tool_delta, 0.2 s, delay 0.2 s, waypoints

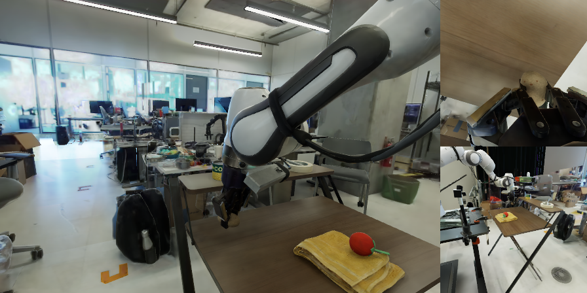R 34 295 528, -10 99 12, -67 2 -74, 30. Camera 367, 1 18 98, 100 -4 0

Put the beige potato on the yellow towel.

R510501490499502502470
